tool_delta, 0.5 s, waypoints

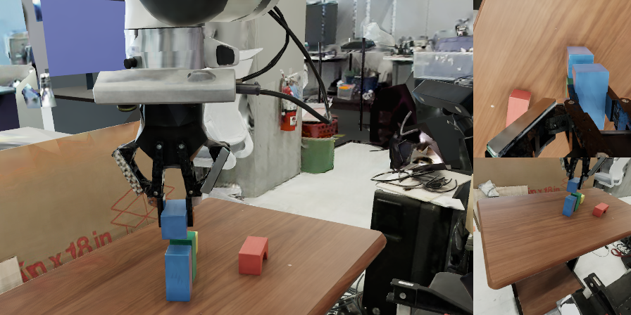R -72 220 593, 3 100 0, -100 3 0, 29. Camera 315, 0 24 97, 100 0 0

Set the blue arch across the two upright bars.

R500496505497499502471
